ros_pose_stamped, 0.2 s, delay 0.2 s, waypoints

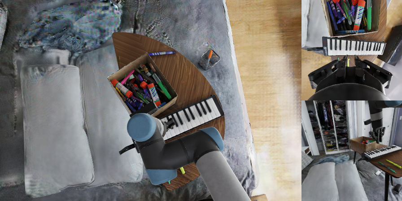R 469 118 146, 2 -26 -97, 23 -94 26, 23. Camera 362 194 1106, 23 -7 -97, -26 -97 0
pose: {position: {x: 0.4693, y: 0.1178, z: 0.1458}, orientation: {x: 0.984, y: 0.117, z: -0.007, w: 0.131}}
gripper: {position: 0.0230}

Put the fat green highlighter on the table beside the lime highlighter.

pose: {position: {x: 0.6018, y: 0.0889, z: 0.1467}, orientation: {x: 0.969, y: 0.141, z: -0.011, w: 0.201}}
gripper: {position: 0.0226}
